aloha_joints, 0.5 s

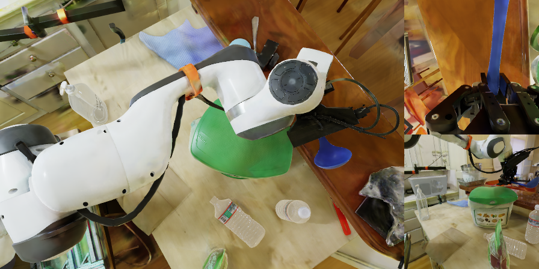R joints -15 32 22 -78 -7 137 -87, 824 40 264, 47 11 -88, -88 0 -47, 22. Camera 482 -124 945, 7 23 -97, 95 -30 0
[-0.258, 0.554, 0.376, -1.367, -0.119, 2.383, -1.526, 0.25]

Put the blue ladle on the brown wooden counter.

[-0.258, 0.839, 0.412, -0.979, -0.100, 2.257, -1.732, 0.00]
